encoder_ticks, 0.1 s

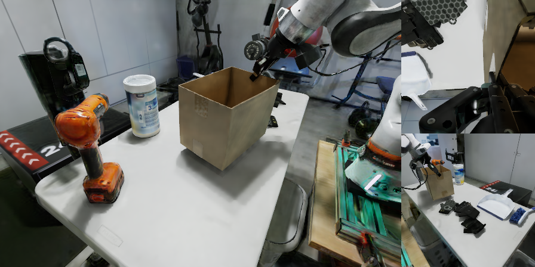R joints 3 -34 10 -155 -20 149 39, 462 68 232, 50 -16 -85, 22 97 -5, 5. Camera 298 749 439, 39 -73 -56, -87 -49 3
2078,1662,2164,284,1819,3742,2489,5

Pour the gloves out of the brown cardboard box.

2086,1689,2162,275,1841,3768,2511,0
